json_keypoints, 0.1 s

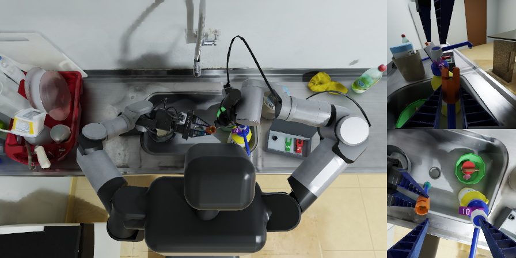R 330 -116 301, 22 9 -97, 28 -96 -3, 85. L 325 -37 227, -23 -97 -2, -96 23 -16, 28. Camera -18 29 1218, 33 0 -94, -1 -100 0
{"right": {"points": [303.9, -126.7, 417.2, 315.1, -65.7, 301.9, 344.8, -166.0, 299.2]}, "left": {"points": [352.4, 79.9, 229.3, 301.8, -31.4, 223.7, 347.7, -42.3, 231.3]}}

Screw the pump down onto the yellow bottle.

{"right": {"points": [309.2, -135.2, 416.3, 321.6, -74.6, 300.5, 341.7, -179.0, 297.0]}, "left": {"points": [352.6, 79.9, 229.2, 315.4, -34.6, 225.7, 334.6, -39.1, 228.9]}}
